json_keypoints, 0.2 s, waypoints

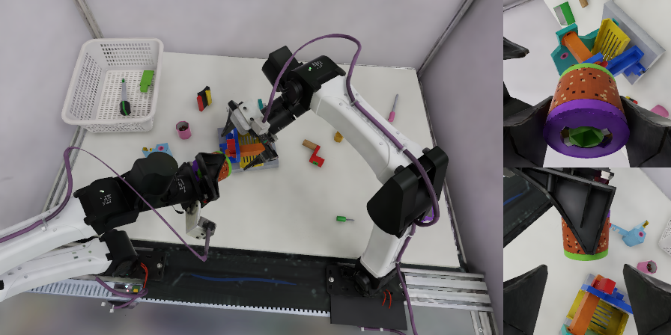R 222 37 248, -45 76 -47, 73 61 29, 85. L 198 89 197, 47 -70 -54, -14 55 -83, 68. Camera -122 -14 829, 46 2 -89, 7 -100 1
{"right": {"points": [276.1, -54.2, 305.0, 183.6, 4.6, 233.2, 260.8, 69.1, 263.6]}, "left": {"points": [140.9, 172.3, 262.0, 191.8, 112.8, 161.0, 203.9, 64.8, 233.4]}}

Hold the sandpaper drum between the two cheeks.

{"right": {"points": [274.8, -50.1, 303.1, 182.3, 8.2, 230.8, 259.7, 73.1, 260.8]}, "left": {"points": [139.5, 171.5, 261.2, 192.3, 100.8, 176.5, 199.0, 74.9, 215.6]}}
